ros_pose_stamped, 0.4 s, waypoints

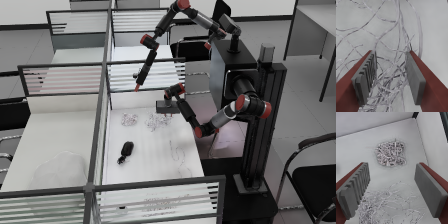R 495 -216 246, 40 -10 -91, -26 -97 -1, 46. L 316 -142 84, -7 -53 -85, -99 13 0, 28. Camera 500 1558 1275, -9 -82 -56, -99 11 0
right_pose: {position: {x: 0.4955, y: -0.2158, z: 0.2464}, orientation: {x: 0.969, y: -0.129, z: 0.207, w: 0.022}}
right_gripper: {position: 0.0458}
left_pose: {position: {x: 0.3156, y: -0.1423, z: 0.0835}, orientation: {x: 0.636, y: -0.721, z: 0.182, w: 0.209}}
left_gripper: {position: 0.0281}

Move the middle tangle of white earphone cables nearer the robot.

right_pose: {position: {x: 0.4956, y: -0.2159, z: 0.2463}, orientation: {x: 0.969, y: -0.130, z: 0.207, w: 0.022}}
right_gripper: {position: 0.0463}
left_pose: {position: {x: 0.3064, y: -0.1578, z: 0.0495}, orientation: {x: 0.619, y: -0.735, z: 0.179, w: 0.212}}
left_gripper: {position: 0.0171}
